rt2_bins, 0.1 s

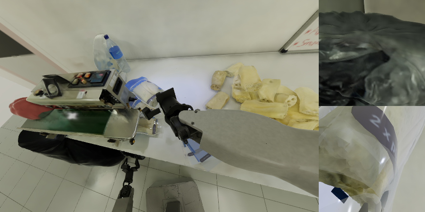R 668 -132 226, 87 24 -43, 41 11 90, 6. L 452 254 -280, 93 1 -37, -1 -100 -4, 89. Base. Camera 420 -145 554, 50 9 -86, -15 -97 -19

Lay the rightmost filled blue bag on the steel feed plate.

0 128 128 130 128 128 128 255 128 128 128 128 128 128 3 128 128 128
